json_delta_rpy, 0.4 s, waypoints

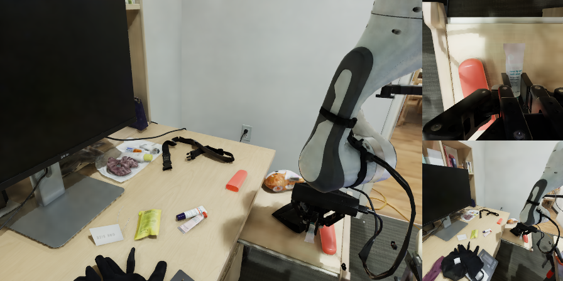R 348 -255 -9, -1 -1 -100, 99 17 -1, 16. Camera 262 384 536, 49 -74 -46, -82 -57 5

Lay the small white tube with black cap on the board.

{"arm": {"position": {"x": 7.2, "y": -1.6, "z": -29.9}, "rotation": {"roll": 0.7, "pitch": -0.7, "yaw": -0.1}, "grip": 0.00}}
